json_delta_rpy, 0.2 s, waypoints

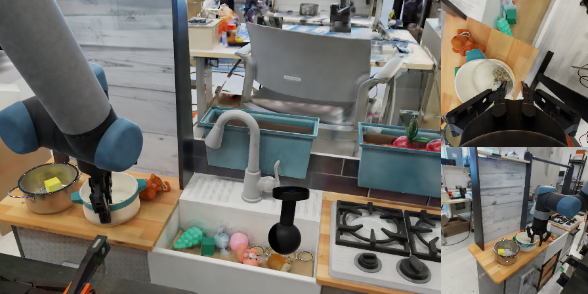R 566 2 50, 0 0 -100, -91 -41 0, 33. Camera -14 -412 583, 83 24 -50, 28 -96 0

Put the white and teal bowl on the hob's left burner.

{"arm": {"position": {"x": 2.3, "y": -1.3, "z": 1.1}, "rotation": {"roll": 0.0, "pitch": -0.3, "yaw": -0.1}}}
